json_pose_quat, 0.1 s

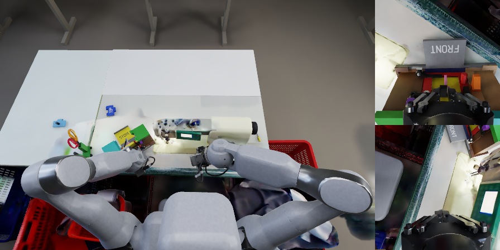R 345 -41 208, 22 26 -94, 91 30 30, 0. L 412 313 101, 43 26 -87, -55 84 -2, 14. Camera 59 -20 1171, 43 3 -90, 2 -100 -2
{"right": {"position": [0.345, -0.041, 0.208], "rotation": [0.017, 0.567, 0.805, 0.173], "gripper": 0.000}, "left": {"position": [0.412, 0.313, 0.101], "rotation": [0.252, -0.279, 0.925, 0.064], "gripper": 0.014}}

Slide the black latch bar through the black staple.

{"right": {"rotation": [0.016, 0.567, 0.805, 0.173]}, "left": {"position": [0.410, 0.312, 0.098], "rotation": [0.248, -0.278, 0.926, 0.065], "gripper": 0.000}}
